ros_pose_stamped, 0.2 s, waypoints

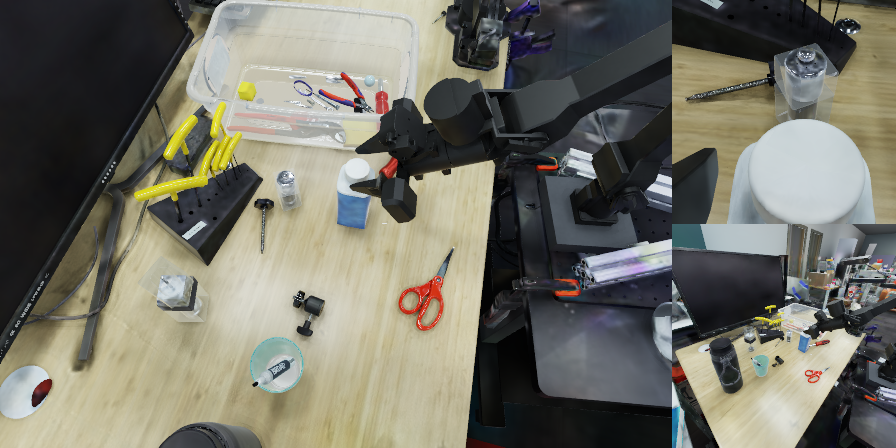R 417 23 147, 84 -7 -54, -8 -100 0, 65. Camera 429 404 701, 3 -45 -89, -100 -7 0
pose: {position: {x: 0.4170, y: 0.0230, z: 0.1473}, orientation: {x: 0.876, y: -0.032, z: 0.481, w: 0.020}}
gripper: {position: 0.0645}

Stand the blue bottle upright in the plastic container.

pose: {position: {x: 0.4228, y: 0.0224, z: 0.1440}, orientation: {x: 0.875, y: -0.028, z: 0.482, w: 0.021}}
gripper: {position: 0.0230}
